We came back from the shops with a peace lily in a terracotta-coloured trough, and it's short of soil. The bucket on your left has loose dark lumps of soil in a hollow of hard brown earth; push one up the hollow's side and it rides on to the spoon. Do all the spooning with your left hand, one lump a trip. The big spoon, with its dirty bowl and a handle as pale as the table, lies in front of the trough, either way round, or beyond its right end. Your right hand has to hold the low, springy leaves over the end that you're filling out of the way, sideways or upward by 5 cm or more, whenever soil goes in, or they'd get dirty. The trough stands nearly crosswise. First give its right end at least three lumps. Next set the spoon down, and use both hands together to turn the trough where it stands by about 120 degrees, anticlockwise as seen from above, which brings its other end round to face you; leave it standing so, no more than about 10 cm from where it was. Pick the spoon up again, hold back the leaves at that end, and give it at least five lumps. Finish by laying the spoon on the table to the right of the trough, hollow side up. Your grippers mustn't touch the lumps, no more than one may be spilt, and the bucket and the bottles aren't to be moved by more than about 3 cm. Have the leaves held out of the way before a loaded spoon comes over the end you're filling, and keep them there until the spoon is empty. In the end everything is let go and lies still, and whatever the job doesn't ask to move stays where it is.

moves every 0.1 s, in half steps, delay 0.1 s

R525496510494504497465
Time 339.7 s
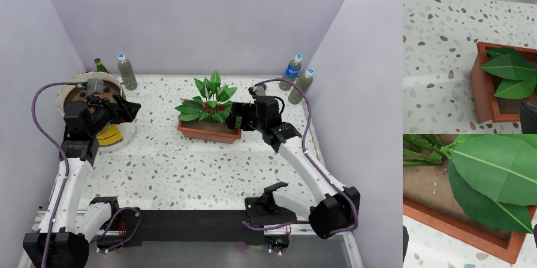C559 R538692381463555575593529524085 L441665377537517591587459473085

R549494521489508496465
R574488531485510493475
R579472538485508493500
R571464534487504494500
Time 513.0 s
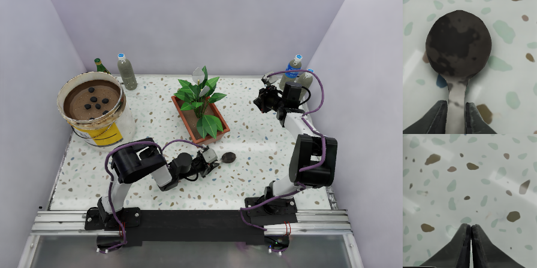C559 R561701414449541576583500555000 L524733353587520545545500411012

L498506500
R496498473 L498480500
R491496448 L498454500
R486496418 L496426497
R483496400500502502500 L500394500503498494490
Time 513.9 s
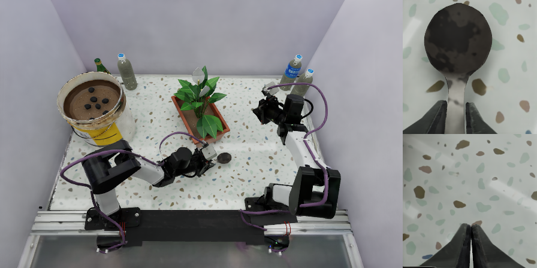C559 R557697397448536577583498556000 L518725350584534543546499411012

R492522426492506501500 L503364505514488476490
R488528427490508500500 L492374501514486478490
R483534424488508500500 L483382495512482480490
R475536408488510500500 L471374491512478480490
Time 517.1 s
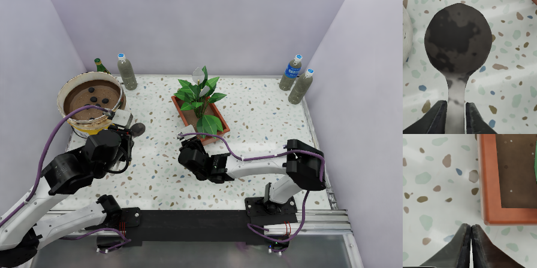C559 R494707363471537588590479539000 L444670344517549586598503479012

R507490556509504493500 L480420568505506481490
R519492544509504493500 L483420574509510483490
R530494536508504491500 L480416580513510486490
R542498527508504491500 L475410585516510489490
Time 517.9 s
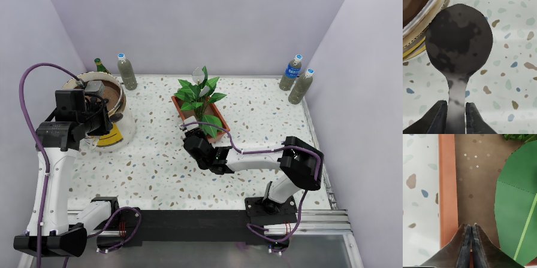C559 R499708373474536590589472537000 L426669359510569572599489497012

R558496518507502493500 L433412608523494508490
R544496514505502495500 L436416601532492514490
R546496514505504495500 L418416614535486522490
R534494512505504495500 L419420606542486527490
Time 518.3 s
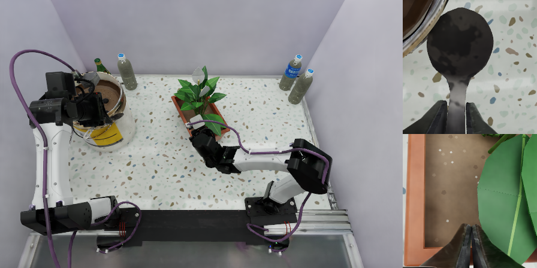C559 R505708375473536589588471538000 L425668362519576562597478497012

R533498512505506495500 L422416602546486530490
R529498509505506495500 L422418598551486535490
R527498509507508497500 L424418599554486538490
R527498509507508497500 L424418599554486538490
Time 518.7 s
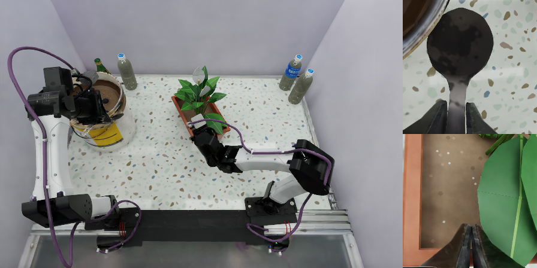C559 R505707375472536589587470539000 L424668363522578558597474498012

R527496509507508497500 L424418599554486538490
R525494508505508497500 L424418599554486538490
R517492507504508499500 L424418599554486538490
R511494504504506499500 L424418599554486538490
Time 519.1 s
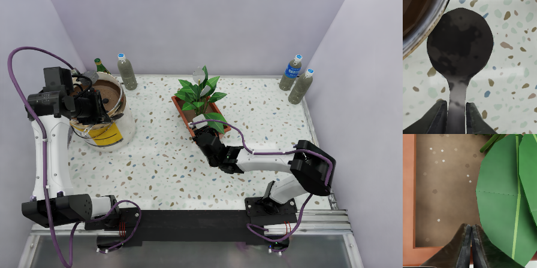C559 R508707376474535590587469538000 L424668363522578558597474498012

R508500501 L424418599554486538490
R504502501 L424418599555486536490
L424418599555484536490
L424418599553484535490
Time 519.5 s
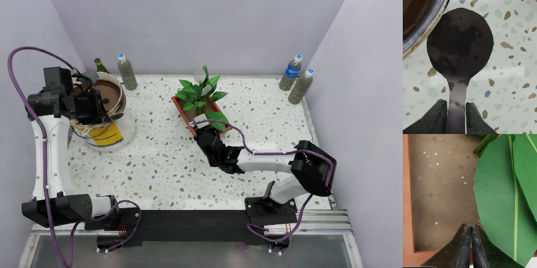C559 R509707377476534591588468535000 L424668363522578558597474498012

R500500500 L500500500500500500490
hold
L497498504
L497486520512500502490
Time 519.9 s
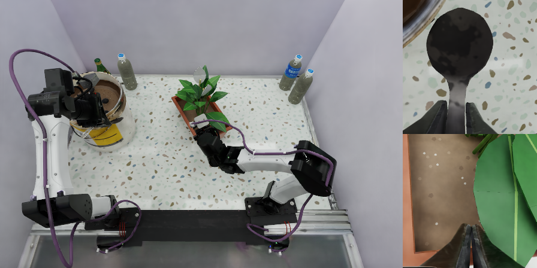C559 R509707377476534591588468535000 L424670360522582553597474500012

L494474535520500503490
L493472541524500504490
L493470541524502504490
L493470541524502504490
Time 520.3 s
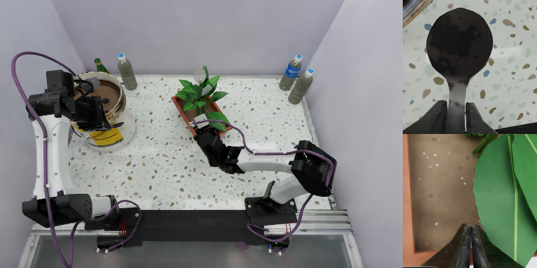C559 R509707377476534591588468535000 L424672358522583550596473501012

L493470541524500504490
L495472540522502504490
L496474534520502503490
L498478526516502503490
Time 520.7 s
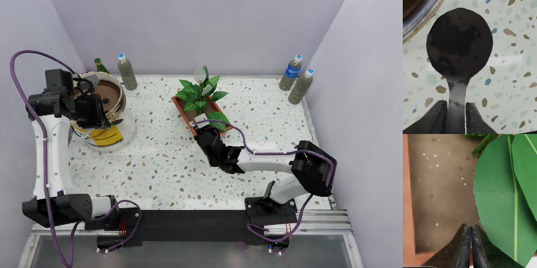C559 R509707377476534591588468535000 L424670360522581554597474500012

L499484516510502502490
L501492508
L501492508
L501496506
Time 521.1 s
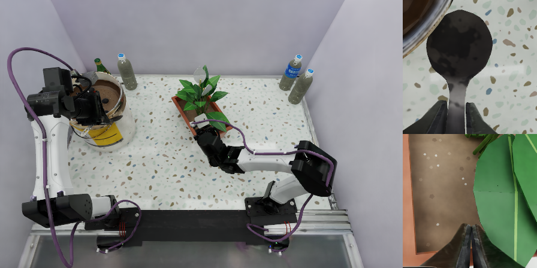C559 R509707377476534591588468535000 L424668362521579557597475499012

L499498506
L499500504
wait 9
L514496492
L527492482
L538474482505500505490
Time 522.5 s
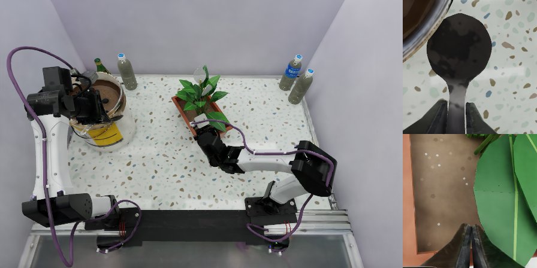C559 R509707377476534591588468535000 L424668363522578558597475497012

L542458479507498505490
L538434482512498510490
L528420489514498513490
L519420495514498515490
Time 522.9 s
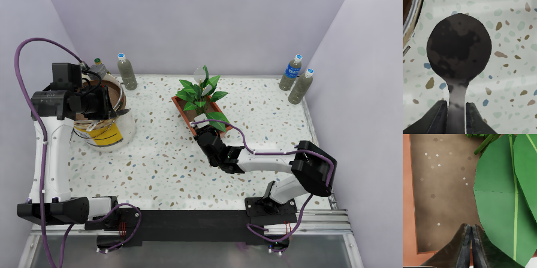C559 R509707377476534591588468535000 L431660365521573565598481489012

L512434500508498515490
L491466519499498516490
L472486536495498515490
L467506529492498513490
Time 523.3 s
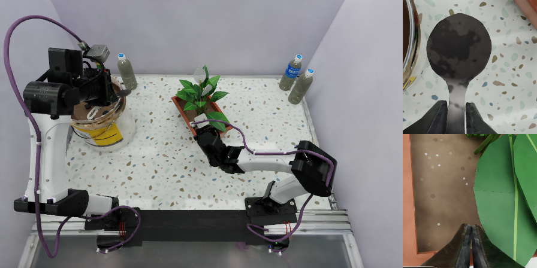C559 R509707377476534591588468535000 L435644370520564574598489483012

L455516535492498513490
L455516539494502511490
L451508546500504510490
L457506549501506508490
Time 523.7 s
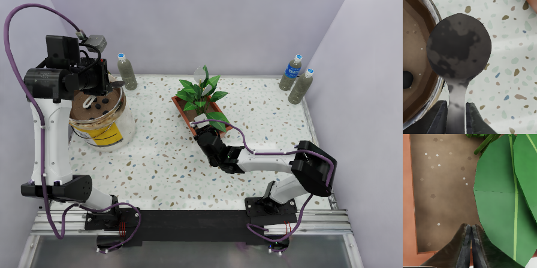C559 R509707377476534591588468535000 L428644379515565575599496484012

L468506543501508506490
L479500537501508504490
L483498528502506502490
L489500516
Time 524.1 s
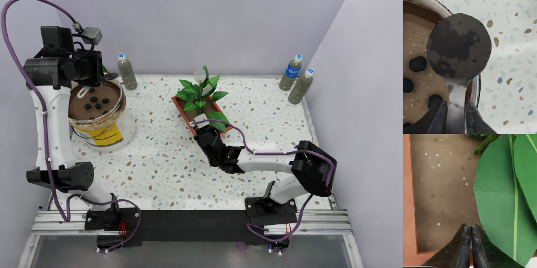C559 R509707377476534591588468535000 L422645388513564576598501483012

L490502509500504500490
L493504505
L493504505
L492504509498504498490
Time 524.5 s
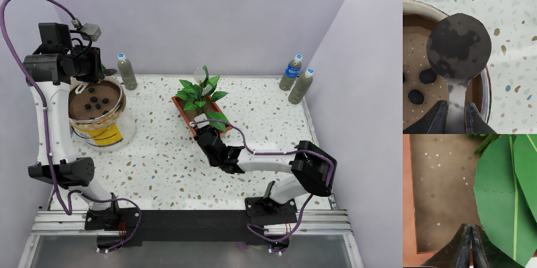C559 R509707377476534591588468535000 L421644391513563577598503481012

L492504509
L493506507498502498490
L496506501
L499506494
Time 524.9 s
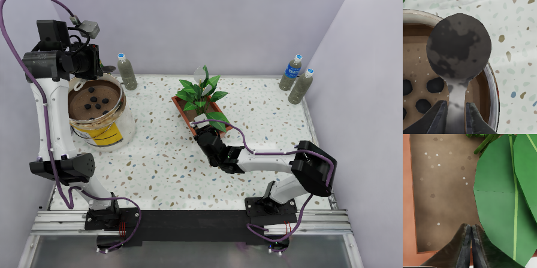C559 R509707377476534591588468535000 L419644394513562578598503481012

L499508492
L500508490494502497490
L500508490494502497490
L502508490494502497490
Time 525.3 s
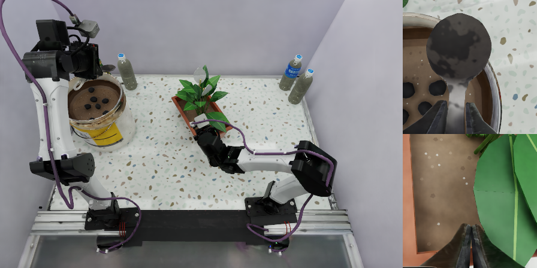C559 R509707377476534591588468535000 L419643395513561578598504480012

L502510488494500497490
L504510489494500497490
L502510488494500497490
L502510490494500497490
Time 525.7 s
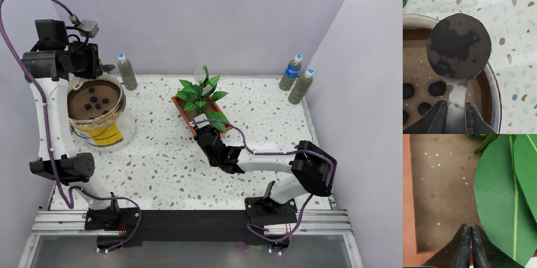C559 R509707377476534591588468535000 L419643395514561578598503480012

L502508490
L501508492
L501506494
L501504496
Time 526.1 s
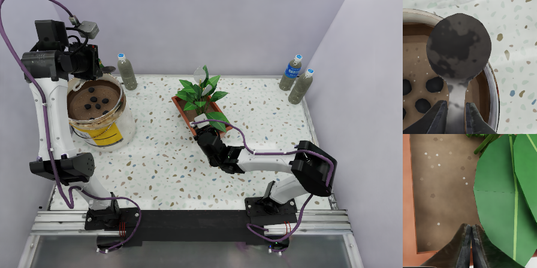C559 R509707377476534591588468535000 L419644394515562577598502479012

hold
L500496498
L500494498
L500494498
L500494498
L500494498
L500494498
L500494498
L500496498
L500496498
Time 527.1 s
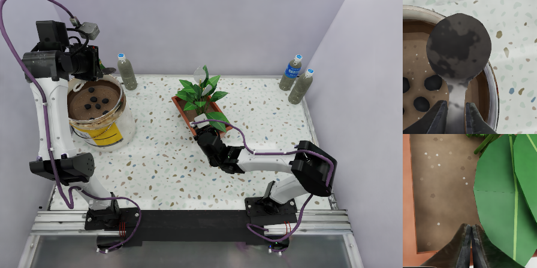C559 R509707377476534591588468535000 L419645394515563576598502479012

hold
hold
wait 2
R516500503500498498500 L482512499495486495490
R534500506500496498500 L464522496492472488490
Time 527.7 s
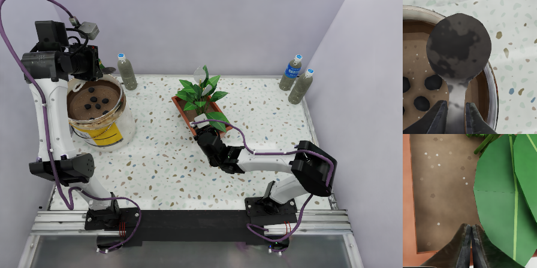C559 R509707377476534591588468535000 L419644393515562577598502480012

R543500509501492496500 L446532493487460484490
R541496511500490498500 L436538493485452481490
R523496510500488500500 L434534497487450482490
R511500506500486500500 L434538497485448481490
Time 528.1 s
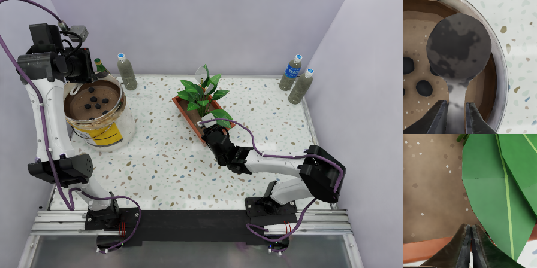C559 R517708378476535591587467536000 L412648392508566575600493496012

R501504504500486500500 L436546497483450481490
R495506503502488502500 L437552499481452481490
R493506503502490502500 L455552502482466485490
R494508501499492504500 L462558508480474484490
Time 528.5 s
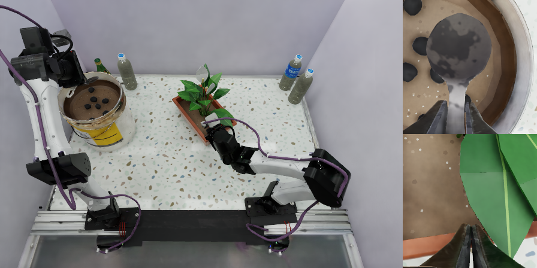C559 R519708378472535589586467540000 L403652390498570572597483519012

R494510501500492502500 L470564511478482486490
R496512499498492502500 L472572511476484486490
R496512499498494502500 L478568510476488488490
R496512499498494500500 L486562508478492488490
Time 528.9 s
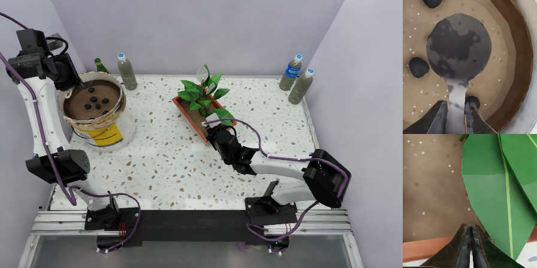C559 R518708379470534589585468541000 L399657390495574567593479530012

R496512497 L491554507482494489490
R496512497 L491548507483496491490
R498512498 L491548505483496491490
R498512498 L493550507483498491490
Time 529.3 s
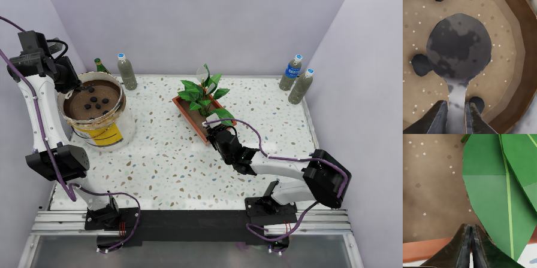C559 R518708379469533589585468542000 L397660391496577564591478534012

R498510498 L493552505484498489490
R500510498 L495550505483498491490
R500510498 L497544504485500491490
R500510498 L499538504487500494490
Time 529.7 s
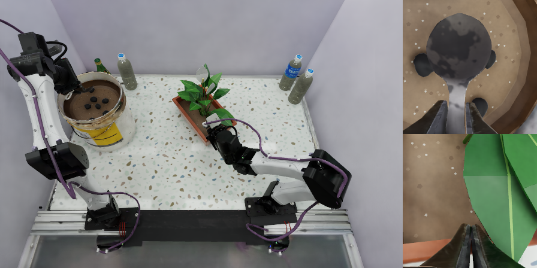C559 R518708379468533589585469543000 L396663391497579562590476535012

R502510498 L499534504489500494490
R502510498 L500532502489500496490
R502508498 L500532502489500496490
R502508498 L498530502489500496490
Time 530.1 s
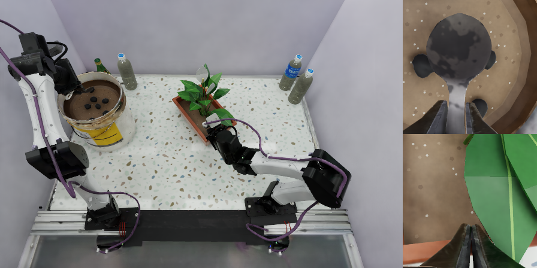C559 R518708379468533589585469543000 L396664391497579561590476535012

R502508498 L500524500490500496490
R503508496 L500512498
R503508496
R503508496 L500494498
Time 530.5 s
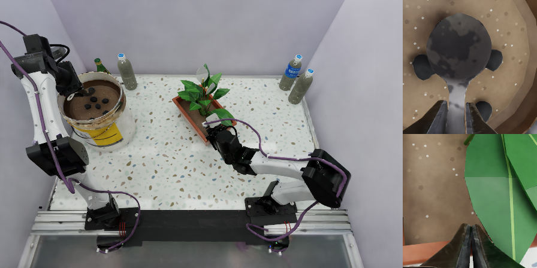C559 R518708379468533589585469543000 L396668392499582557590476537012

R503508496 L500494500
R503508496 L500494500
R503508496 L500494500
R503508496 L500492500
R503508496 L500494500
R503508496 L500494500
R503508496 L500494500
R503508496 L500494500
R503508496 L500494500
R503508496 L500494500
R503508496 L500494500
R503508496 L500494500
R503508496 L500494500
R503508496 L500494500
R503508496 L500494502
R501500496 L500494502
R501494496496500499500 L500494500
R497490495 L500496500
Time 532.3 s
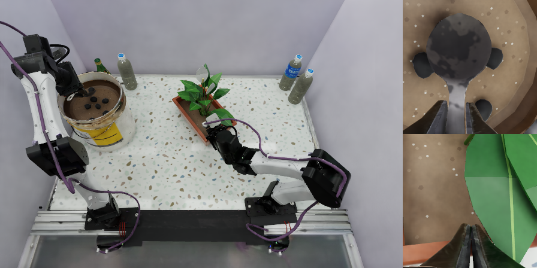C559 R518708379468533589585469543000 L396668391499583556590476537012

R491486494494500501500
R477488494493500503500
R461490493491500505500
R448492495491500507500
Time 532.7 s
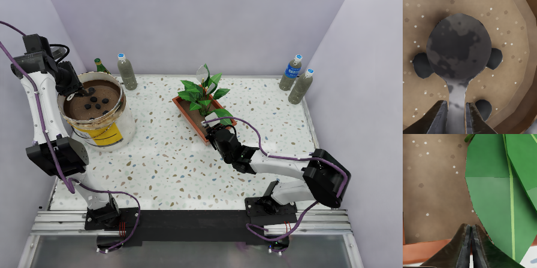C559 R517709379469536588584468543000 L396668391499582557590476537012

R438492495490500510500
R448494497494500513500
R460496499496498513500
R470496499498498514500
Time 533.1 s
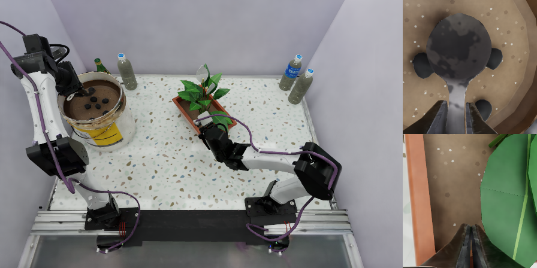C559 R512710379470540586584469544000 L396668391499582557590476537012

R470498499498496512500
R468498495498496510500
R466498488498496510500
R464496486497498508500
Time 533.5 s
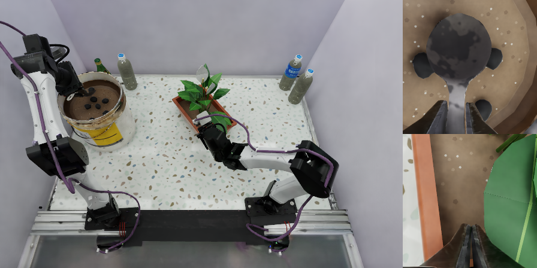C559 R510711379469539587585471543000 L396668391499582557590476537012

R462496485497502508500
R456496484497508508500
R450494485497512508500
R446492485498514510500
